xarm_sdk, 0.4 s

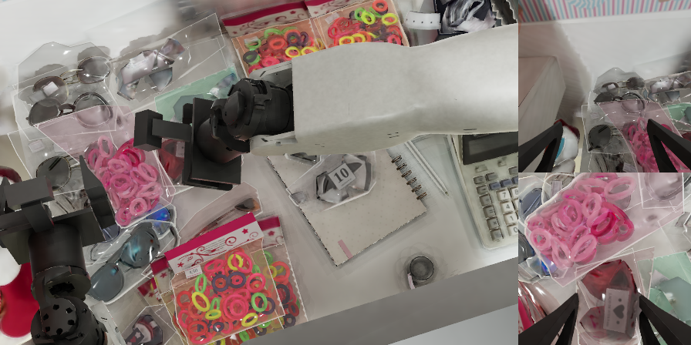R 453 84 50, 14 44 -88, 95 -30 0, 59. L 452 254 145, 94 1 -34, -1 -100 -4, 89. Camera 163 75 982, 25 -8 -96, -29 -96 0
right.set_servo_cartesian([453.2, 84.4, 49.8, 179.7, -27.8, 72.8])
right.set_gripper_position(559)
left.set_servo_cartesian([451.5, 254.2, 144.7, -173.3, -70.1, -6.7])
left.set_gripper_position(842)

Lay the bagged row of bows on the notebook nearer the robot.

right.set_servo_cartesian([452.8, 84.5, 49.5, 179.7, -27.8, 72.8])
right.set_gripper_position(381)
left.set_servo_cartesian([452.5, 252.2, 145.6, -173.4, -70.1, -6.7])
